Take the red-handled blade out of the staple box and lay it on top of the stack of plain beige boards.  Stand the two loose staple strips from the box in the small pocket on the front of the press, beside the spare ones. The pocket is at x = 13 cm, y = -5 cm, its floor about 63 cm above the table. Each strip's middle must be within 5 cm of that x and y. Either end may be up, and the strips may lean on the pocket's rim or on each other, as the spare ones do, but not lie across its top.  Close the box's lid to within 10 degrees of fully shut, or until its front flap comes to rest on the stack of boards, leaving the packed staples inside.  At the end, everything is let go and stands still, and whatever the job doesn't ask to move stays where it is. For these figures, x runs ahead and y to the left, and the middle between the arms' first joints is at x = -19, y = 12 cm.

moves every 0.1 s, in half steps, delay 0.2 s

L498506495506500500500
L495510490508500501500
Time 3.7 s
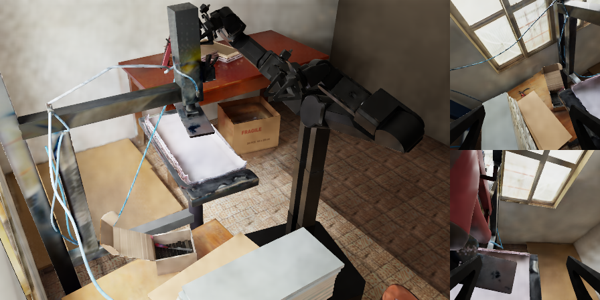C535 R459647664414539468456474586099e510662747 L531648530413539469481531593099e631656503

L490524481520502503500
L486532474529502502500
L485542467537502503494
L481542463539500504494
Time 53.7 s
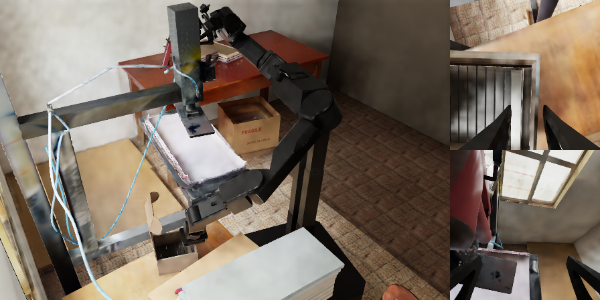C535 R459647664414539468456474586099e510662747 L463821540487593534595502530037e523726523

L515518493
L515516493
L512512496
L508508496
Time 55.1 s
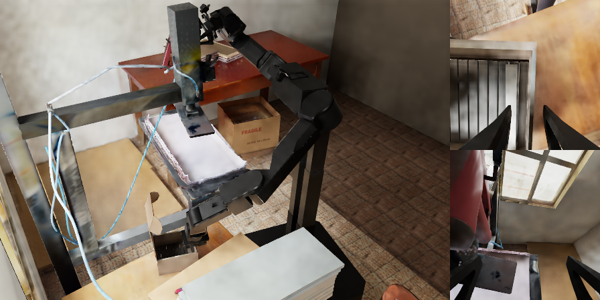C535 R459647664414539468456474586099e510662747 L465824539489594532595501531037e523727524

L506508502
L507508505497504501500
L505508508
L506508507
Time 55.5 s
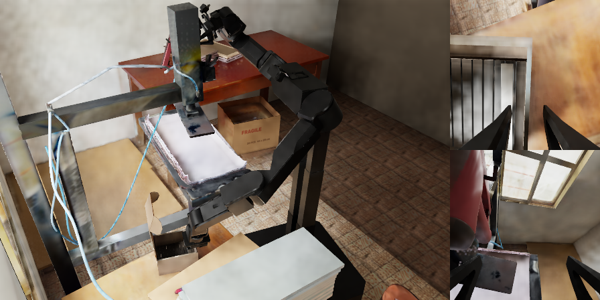C535 R459647664414539468456474586099e510662747 L466826539488594531595502531037e524728524

L509506505
L506508500497502501500
L503510499497502503500
L503510499497502503511
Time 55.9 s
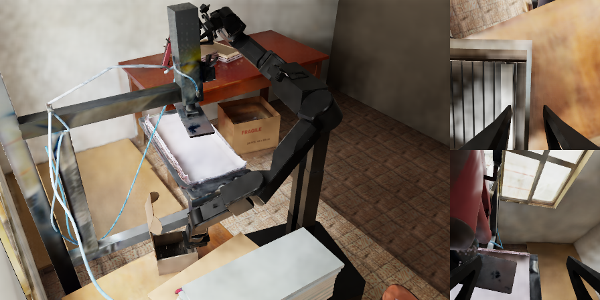C535 R459647664414539468456474586099e510662747 L465826540487594530595503530037e524728524

L504510495495502502511
L504510495495502502515
L506510496497502503510
L503510497497502501515
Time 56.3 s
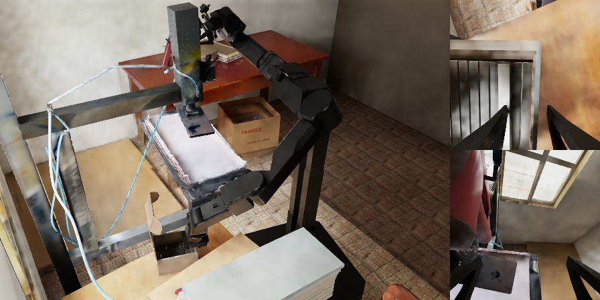C535 R459647664414539468456474586099e510662747 L464826539484595528595507530048e524728524

L503512497496502500511
L502510494496500500515
L500510494496498500510
L498506493496498499506
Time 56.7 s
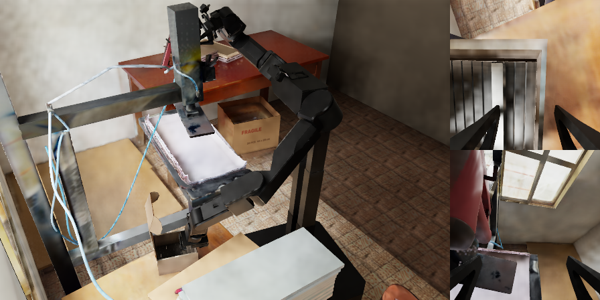C535 R459647664414539468456474586099e510662747 L463827539482595527595510529065e524728525

L496502492
L494496493
L494490493
L494486493501498498500
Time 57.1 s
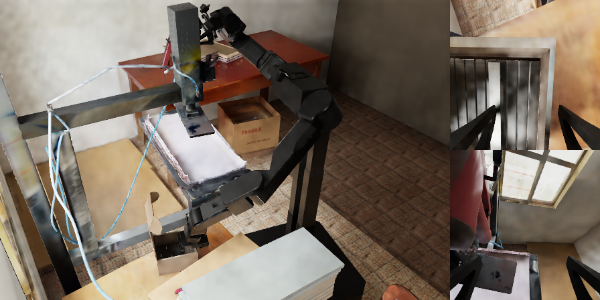C535 R459647664414539468456474586099e510662747 L462827538482595526595510530072e523728525

L494482493503498497500
L490474492505498498500
L485466494504498500500
L482462498506498500500
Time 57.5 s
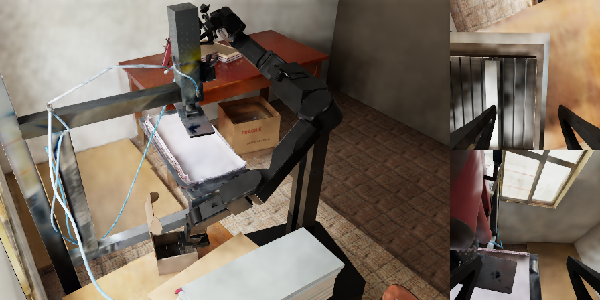C535 R459647664414539468456474586099e510662747 L463826538485595527595506530073e523728525

L486460497509498499500
L484450496511498500500
L482446491511496500500
L480442486510496502500
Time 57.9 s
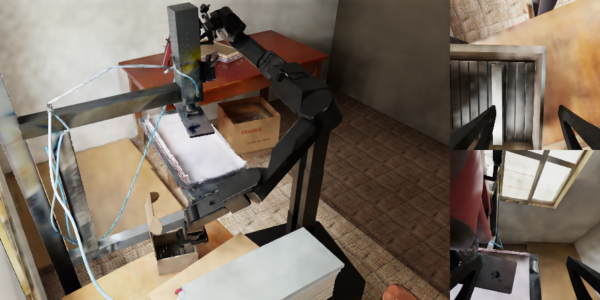C535 R459647664414539468456474586099e510662747 L462821539489594532595501530073e521725525

L479444482508496501500
L473458475502494507485
L463474467495492513485
L477504470491494512479
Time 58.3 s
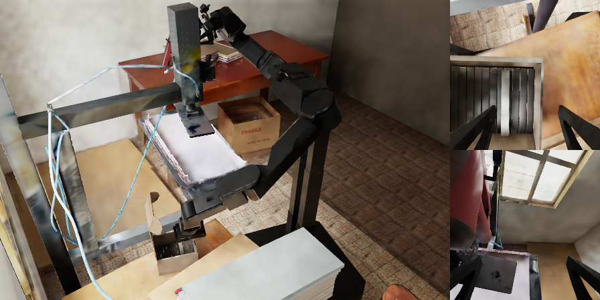C535 R459647664414539468456474586099e510662747 L460812539490592537595499530069e520721524

L487524472486496508488
L498536478485498505485
L504540489486500503492
L504532500491502501500
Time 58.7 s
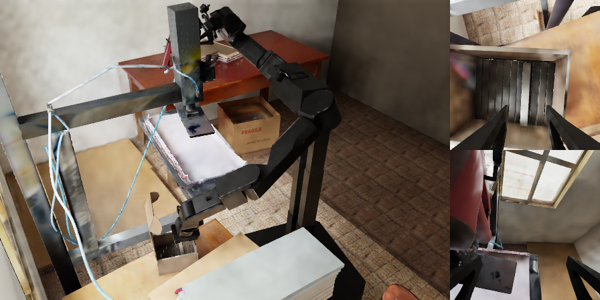C535 R459647664414539468456474586099e510662747 L455813534481593531594509533042e520720524

L499522502492502504494
L493518495492500505494
L499518497495500502500
L502516501496502500500
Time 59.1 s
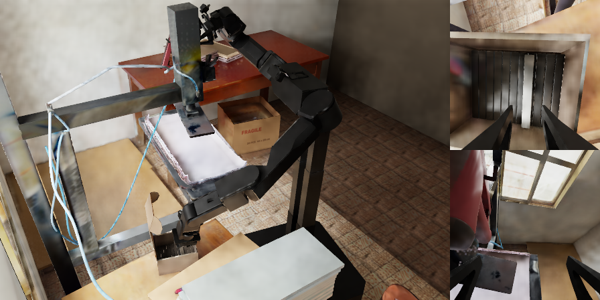C535 R459647664414539468456474586099e510662747 L454818532478595524594514532031e520723525

L498514499495502502500
L497516497494500504500
L500518496494500504500
L503514499
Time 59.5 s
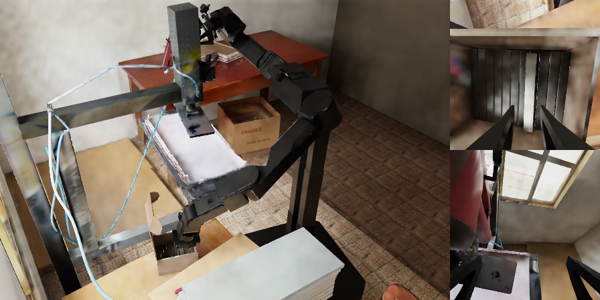C535 R459647664414539468456474586099e510662747 L454821532476595521594517531029e520724526

L502506501
hold
hold
hold
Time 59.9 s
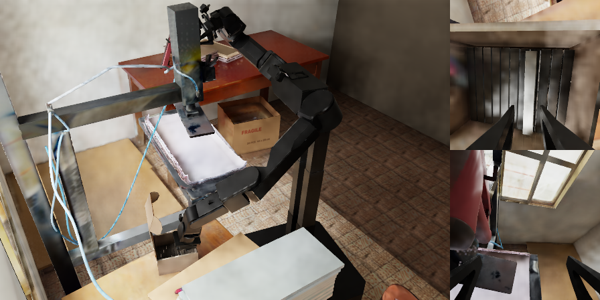C535 R459647664414539468456474586099e510662747 L454823532475595520593518531029e520725527

L501504498
L501508498497500501500
L503512499495500502500
L506516502
L506516507499500502500
L500514504499500504500
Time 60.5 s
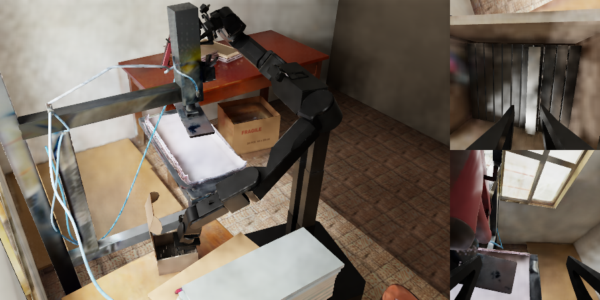C535 R459647664414539468456474586099e510662747 L453824531473595517593521531029e520726527

L498512506499500504500
L497512508498500506500
L498514506498500506500
L500514504498500506500
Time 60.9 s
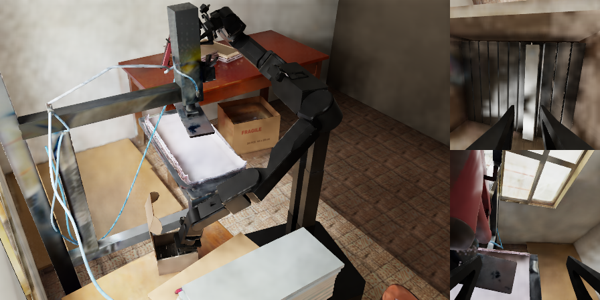C535 R459647664414539468456474586099e510662747 L453826531471594515592524531029e521728528

L502508505499500504492
L504508506499500502492
L511508510503502499491
L511506510
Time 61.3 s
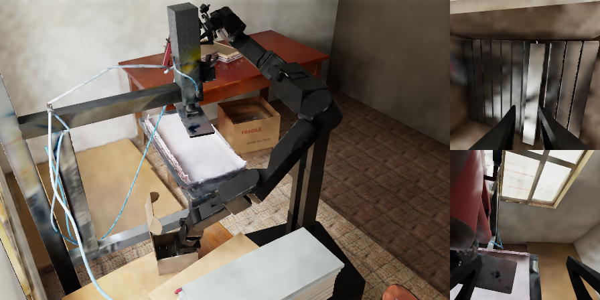C535 R459647664414539468456474586099e510662747 L452828530468594512591528530024e521729528

L512506507503500499494
L512504507
L511504504504500501485
L509504503504500501485
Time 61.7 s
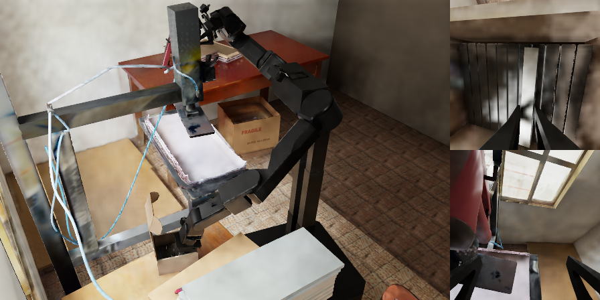C535 R459647664414539468456474586099e510662747 L453828531468594512592527530016e522729528

L509504503504500500487
L509504503503500499487
L509504503503500499487
L509504503
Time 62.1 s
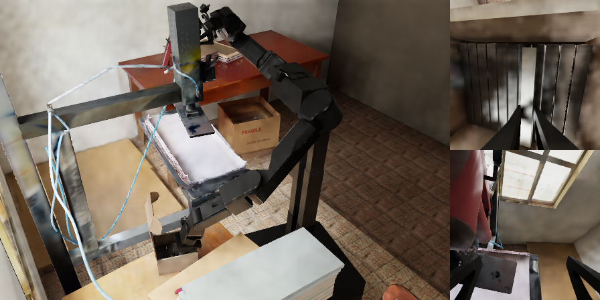C535 R459647664414539468456474586099e510662747 L453828531467594512591528529014e522729527

L506504502
L506506502
L504504501
L504504501
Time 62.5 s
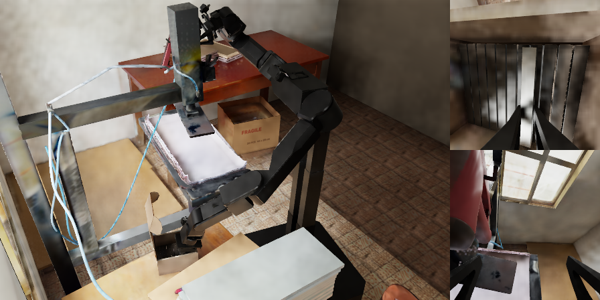C535 R459647664414539468456474586099e510662747 L453828532467594513591528530014e523729526

L504504501
L504504501
L504504501
L504504501
L504504501
L504504501
L504504501
L504504501
L504504501
L502504501
L504504501
L503502503
L500496500
L499490497
L499484497498498499490
L492476497
L488468498500502504490
L485460499502504505490
L486450497502512505490
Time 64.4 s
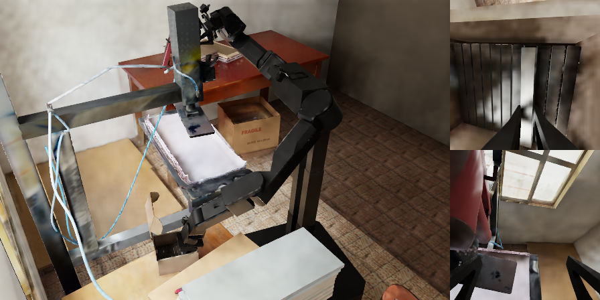C535 R459647664414539468456474586099e510662747 L455828532469594513592526531014e525729525

L486444497502522507490
L488438498501532509490
L489432496500538511490
L485428499498538512490
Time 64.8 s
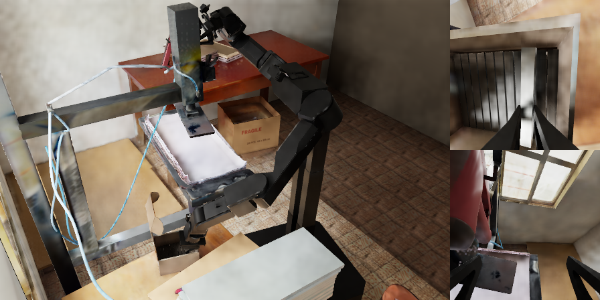C535 R459647664414539468456474586099e510662747 L459824534472594520594523523014e527727520

L486426503496538511490
L491432497495536509490
L499438487493534508490
L506456466490524505490
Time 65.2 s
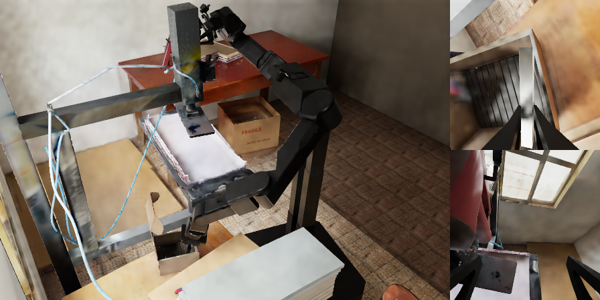C535 R459647664414539468456474586099e510662747 L461816534475593528596526500014e529721515

L509466448488514504490
L496454430488508509490
L485438426493506514490
L475418423495502519490
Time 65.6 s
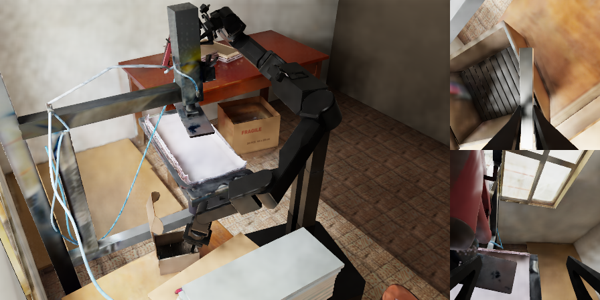C535 R459647664414539468456474586099e510662747 L467813529480594528596525486013e531715510

L476410425497502520490
L470390436500502523490
L464376442501502526490
L458360459506502530490
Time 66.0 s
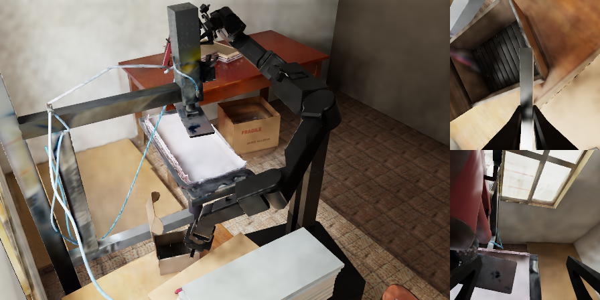C535 R459647664414539468456474586099e510662747 L467803515473592528594532486013e537708503

L453350470508502531490
L455342488510506531490
L458338499510508531490
L463334514508512531490
